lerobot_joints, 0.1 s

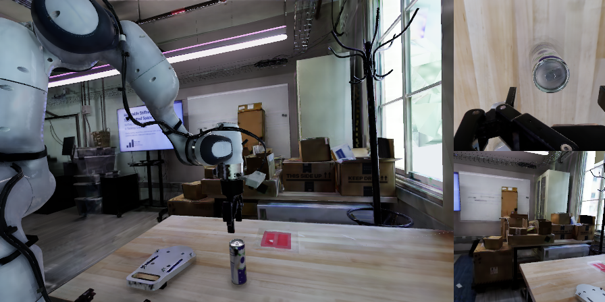R joints -55 9 20 -132 -6 143 -122, 435 -303 188, 1 -2 -100, -100 1 -1, 86. Camera -212 -494 473, 95 30 -4, 30 -95 -6
{"j1.pos": -55.0, "j2.pos": 9.3, "j3.pos": 20.1, "j4.pos": -132.3, "j5.pos": -5.8, "j6.pos": 142.5, "j7.pos": -122.5, "grip.pos": 100}

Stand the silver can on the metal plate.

{"j1.pos": -55.2, "j2.pos": 11.3, "j3.pos": 20.1, "j4.pos": -130.4, "j5.pos": -5.4, "j6.pos": 141.4, "j7.pos": -124.1, "grip.pos": 100}
